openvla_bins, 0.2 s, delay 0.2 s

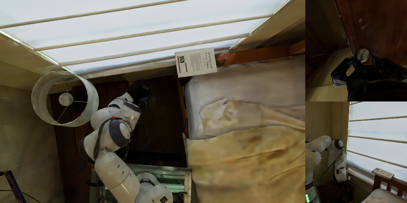R -194 -6 1619, 2 -16 99, -99 -11 0, 50. Camera 1348, 0 -5 -100

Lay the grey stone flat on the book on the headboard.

131 128 116 128 128 128 28
